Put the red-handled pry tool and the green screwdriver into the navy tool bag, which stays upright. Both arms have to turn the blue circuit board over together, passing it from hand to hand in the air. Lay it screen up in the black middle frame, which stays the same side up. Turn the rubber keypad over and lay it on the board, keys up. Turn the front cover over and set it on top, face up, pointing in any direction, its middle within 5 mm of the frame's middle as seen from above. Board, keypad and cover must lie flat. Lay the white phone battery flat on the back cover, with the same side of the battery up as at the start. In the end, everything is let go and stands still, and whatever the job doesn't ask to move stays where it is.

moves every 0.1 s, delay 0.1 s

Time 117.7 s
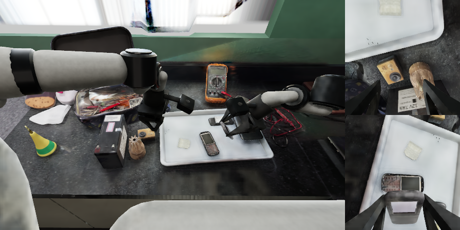C546 R542603338441581501466474591044e616526268 L490603344500600501482501402052e427527291

R531499499505492494500 L527515500
R533498498506490493500 L526520502
R531499499505492494500 L522519501
R534499498505491493500 L522521499
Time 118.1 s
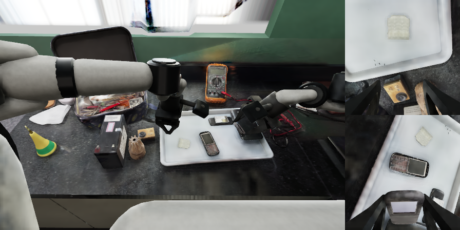C546 R552602338447585501453470583044e617523265 L501610344500600500481500402052e434533299

R538498496507488492500 L520524503
R545499496508487491500 L513529500
R545499496508487491500 L506529498
R541499497507488492500 L500516500
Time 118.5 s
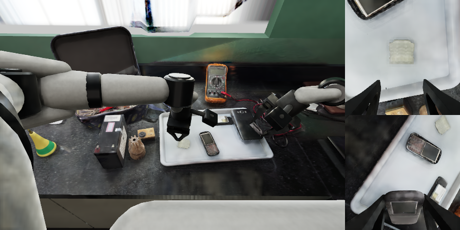C546 R566601336457590502434468568044e617520262 L506620344500600501482501402052e438540302

R534498497506490493500 L499505500
R528498498505492495500
R518499498502496497500 L501498501
R517500499502498497500 L501498501
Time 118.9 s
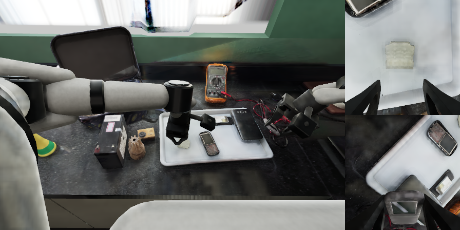C546 R576601335463593503425468557044e617518260 L505622344499600500483499402052e439542303

R516500498502496497500 L501498501
R517499498502496497500
R515499499502497498500
R514499498502498498500
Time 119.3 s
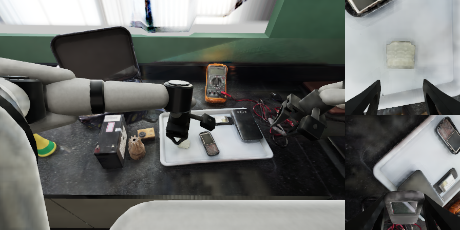C546 R579601335465594504420468551044e617517260 L505622344499600500483500402052e439542303

R515499499501498498500
R514499498501498498500
R513499499501498498500
R509500498
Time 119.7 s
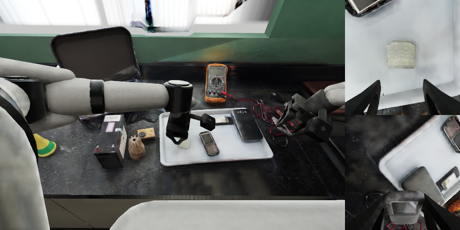C546 R583600334467594505418469547044e617517260 L505622345499600500483500402052e439542303

R507500500
R506500499
R506499499
R506499499
R506499500
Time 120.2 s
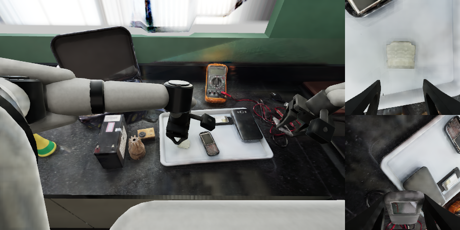C546 R584600334468594505417469547044e617517259 L505622344499600500482500402052e439542303

R504499500
hold
hold
hold
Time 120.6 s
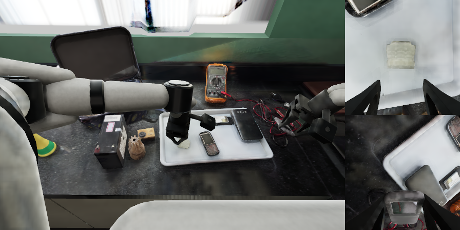C546 R585600334468595505417469547044e617517259 L505622344499600500483500402052e439543303

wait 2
L504507500499501499500
L507512500499502499500
L509514499500503499500
L505512500
L503511499
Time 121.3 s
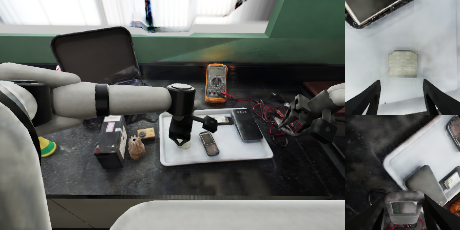C546 R585600334468595505417469547044e617517259 L508625345501600501480501402052e440545303

L501510499
L501509500499502500500
L501508499
L500508499
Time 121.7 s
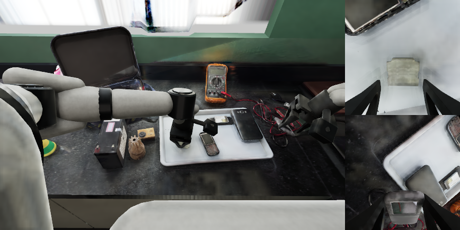C546 R585600334468595505417469547044e617517259 L508628345501600501479501402052e441547303

L500509499
L500507500
L500504499
hold
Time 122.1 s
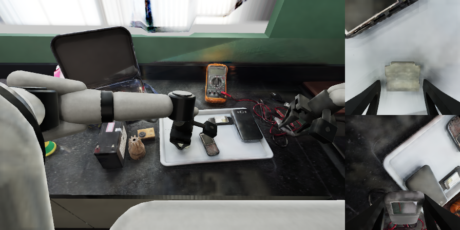C546 R585600334468595505417469547044e617517259 L508630345501600500479500402052e441548304

hold
L500500499
L500499500
L500499500500500500495
L500500499500500500495
L500500499500500500495
L499500500500500500495
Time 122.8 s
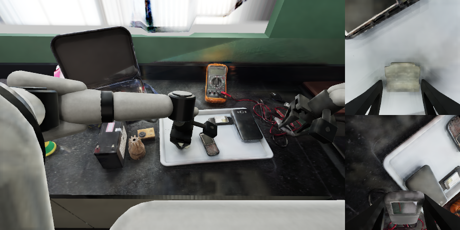C546 R585600334468595505417469547044e617517259 L508630345501600500479501402047e441548304

L499500500500500501495
L499500500500500501495
L500500499500500500495
L500500500499500500495
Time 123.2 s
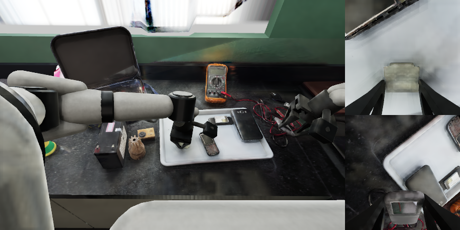C546 R585600334468595505417469547044e617517259 L508630344500600500479500402039e441548304

L500499500500500500495
L500499500500500500495
L500499500500500500495
L500499500500500500495
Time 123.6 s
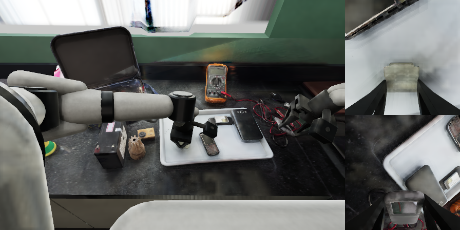C546 R585600334468595505417469547044e617517259 L508630344500600500479500402037e441548304

L500499500499500500509
hold
hold
hold
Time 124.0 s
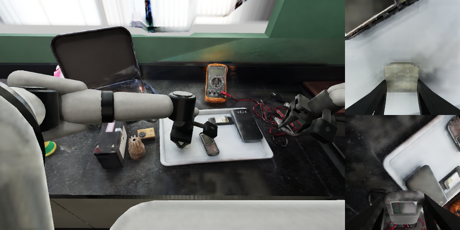C546 R585600334468595505417469547044e617517259 L508630344500600500479500402037e441547304

hold
L500491500
L500481500
L502478500500504500500
L505479500501507500500
L509485500501513500500
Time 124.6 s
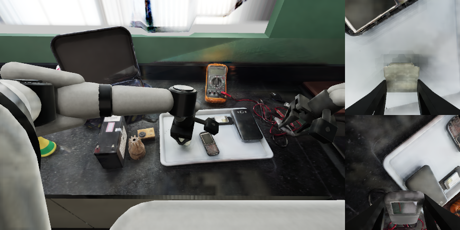C546 R585600334468595505417469547044e617517259 L509624345500600501475500403037e441543304

L513489499500518499500
L513493498500519500500
L512494499500519500500
L512494500500520501500
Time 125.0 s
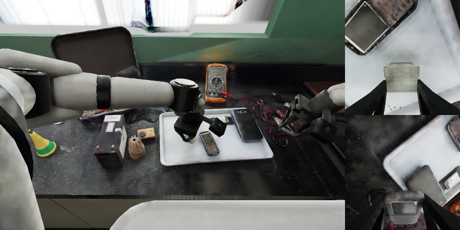C546 R585600334468595505417469547044e617517259 L515621344501600500450501413037e442539304

L513494500500520501500
L514494500500520500500
L514494500500520500500
L513494500501519500500
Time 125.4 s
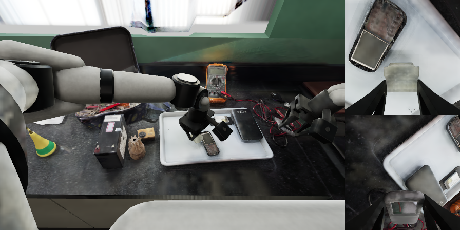C546 R585600334468595505417469547044e617517259 L520619344501600499428500431037e444537305

L514493500501519500500
L514493500500520500500
L515492502500520500500
L515493501501519500500
